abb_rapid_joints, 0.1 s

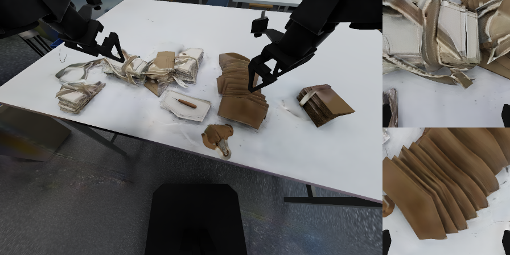R joints -113 45 114 -120 -110 -35 66, 496 -176 129, 11 6 -99, 57 -82 1, 99. L joints 92 -59 -91 102 91 23 -68, 605 292 135, 36 -13 -92, -34 -94 0, 99. Torso joints 92. Base. Camera 217 25 355, 50 0 -87, 0 -100 0
T_ROB_R: MoveAbsJ [-112.6,44.9,113.5,-120.3,-109.6,-35.4,66.1], vmax, fine, tool0;
T_ROB_R: g_MoveTo 98.7;
T_ROB_L: MoveAbsJ [92.5,-59.0,-90.8,102.0,90.9,23.3,-68.4], vmax, fine, tool0;
T_ROB_L: g_MoveTo 99.5;
Set_torso [91.5];
Set_base [0.0,0.0,0.0];

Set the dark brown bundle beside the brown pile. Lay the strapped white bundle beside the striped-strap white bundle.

T_ROB_R: MoveAbsJ [-112.6,50.3,113.4,-121.3,-108.0,-35.6,66.9], vmax, fine, tool0;
T_ROB_R: g_MoveTo 100.0;
T_ROB_L: MoveAbsJ [92.3,-54.9,-90.8,100.3,90.9,24.9,-68.3], vmax, fine, tool0;
T_ROB_L: g_MoveTo 99.6;
